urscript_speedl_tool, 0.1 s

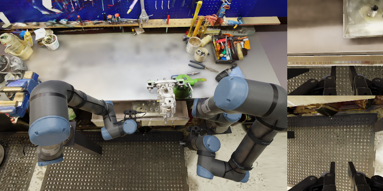R 248 1071 174, -22 96 16, 97 22 1, 22. L -110 1134 331, -10 93 35, 100 9 2, 22. Camera 1069, -1 90 44, 100 1 0

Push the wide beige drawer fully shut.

speedl(in_tool([0.000, 0.000, 0.000, 0.00, 0.00, 0.00]), a=5) # right
rq_move(190) # right
speedl(in_tool([0.054, -0.003, 0.028, 0.03, 0.08, 0.03]), a=5) # left
rq_move(191) # left
